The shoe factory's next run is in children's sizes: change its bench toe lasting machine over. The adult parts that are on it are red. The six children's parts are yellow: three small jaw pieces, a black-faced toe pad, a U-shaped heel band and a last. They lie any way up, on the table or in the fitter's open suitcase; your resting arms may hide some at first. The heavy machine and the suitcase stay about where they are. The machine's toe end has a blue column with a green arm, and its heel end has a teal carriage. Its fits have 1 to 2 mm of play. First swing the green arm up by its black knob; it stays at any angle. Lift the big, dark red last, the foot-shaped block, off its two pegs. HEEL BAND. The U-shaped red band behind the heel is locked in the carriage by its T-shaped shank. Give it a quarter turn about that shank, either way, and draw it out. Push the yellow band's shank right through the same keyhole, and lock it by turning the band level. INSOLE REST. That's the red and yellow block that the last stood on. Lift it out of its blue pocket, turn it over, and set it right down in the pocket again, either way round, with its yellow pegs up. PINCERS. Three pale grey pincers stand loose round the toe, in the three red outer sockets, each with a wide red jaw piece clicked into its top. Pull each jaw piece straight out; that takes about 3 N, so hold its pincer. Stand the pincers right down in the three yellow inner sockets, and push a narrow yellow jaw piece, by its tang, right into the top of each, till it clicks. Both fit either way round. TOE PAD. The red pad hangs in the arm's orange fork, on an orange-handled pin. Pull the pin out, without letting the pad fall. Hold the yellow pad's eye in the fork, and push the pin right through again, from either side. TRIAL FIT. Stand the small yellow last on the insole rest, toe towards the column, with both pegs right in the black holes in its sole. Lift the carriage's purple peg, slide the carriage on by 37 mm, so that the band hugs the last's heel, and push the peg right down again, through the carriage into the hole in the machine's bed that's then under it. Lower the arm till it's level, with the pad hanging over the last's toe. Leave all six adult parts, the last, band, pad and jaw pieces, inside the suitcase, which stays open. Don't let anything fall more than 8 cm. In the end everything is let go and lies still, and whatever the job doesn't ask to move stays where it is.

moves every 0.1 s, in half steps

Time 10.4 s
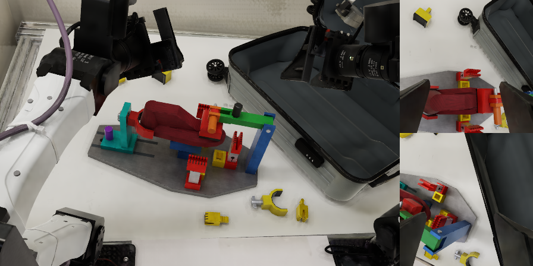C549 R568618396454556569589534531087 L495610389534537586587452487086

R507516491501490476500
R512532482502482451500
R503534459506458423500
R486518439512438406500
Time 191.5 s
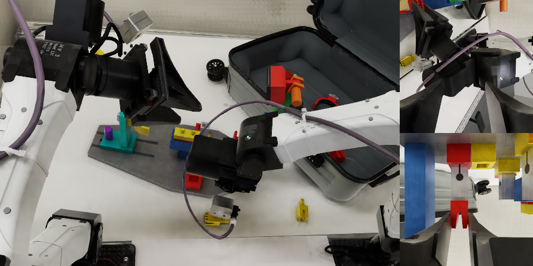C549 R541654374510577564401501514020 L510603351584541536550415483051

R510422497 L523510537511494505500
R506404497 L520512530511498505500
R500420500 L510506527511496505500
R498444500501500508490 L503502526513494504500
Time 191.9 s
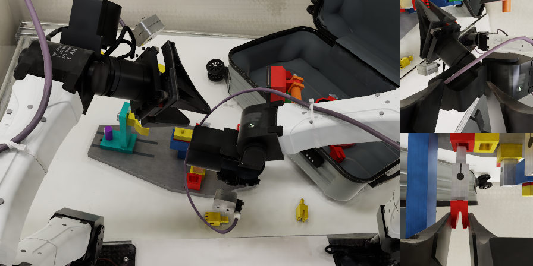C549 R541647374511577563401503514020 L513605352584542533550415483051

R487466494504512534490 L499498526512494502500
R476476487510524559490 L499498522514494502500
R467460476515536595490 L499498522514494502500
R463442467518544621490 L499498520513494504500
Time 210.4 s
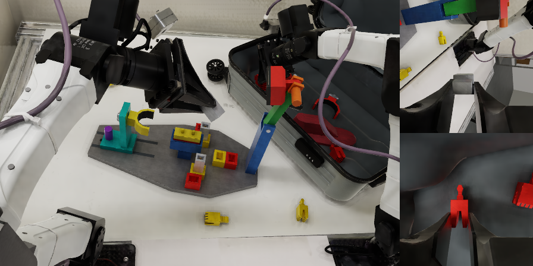C549 R567665446474578557591501540020 L518606358586541532548414481022

hold
hold
hold
R502498500500502500525 L494490529502488498490
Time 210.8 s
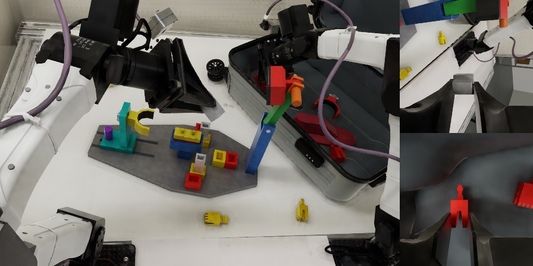C549 R567665446474578556592501540020 L518606358586541532548414481022

R502496500500502498525 L490480560503476496490
R505466491498502498524 L477474598503460494490
R510436483 L464472626501450492490
R516412472 L447476648498440488490
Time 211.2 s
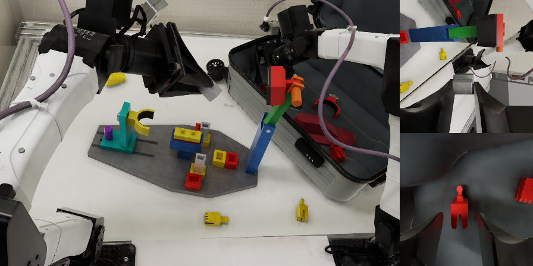C549 R567665444475581554592502540044 L516603370581538544548413488022

R516388470500500500500 L436478660498438484490
R507360465504494503500 L428480659495440478490
R497348462507486509500 L424480655497444474490
R471334449511472519500 L428476643496454468490
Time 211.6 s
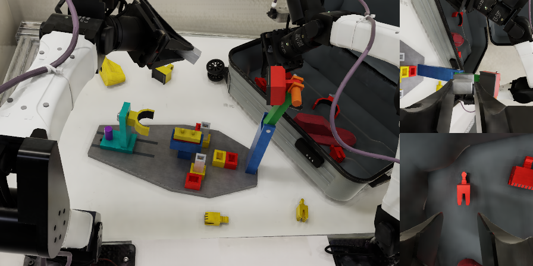C549 R568651440473580553591504541044 L505604393569535563541409506022

R451326438514462526500 L435472632497464464490
R421312440525446537500 L450466613501478464490
R400300445537434548500 L464462595503490463490
R385304436541424551500 L492450566508506467490
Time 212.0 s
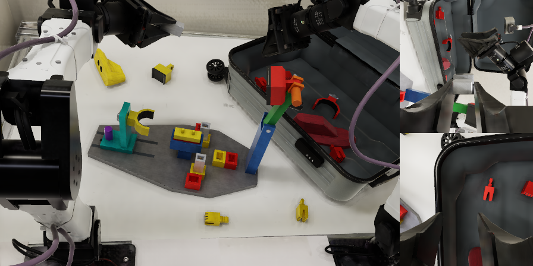C549 R559629434449569552580514559044 L498604411565528571525404515022

R380310429543418553500 L512440543510516468490
R383314421547416552505 L515444524509516479490
R388316412549414552505 L510456517508512487490
R395324407551416550506 L503472508505506493490
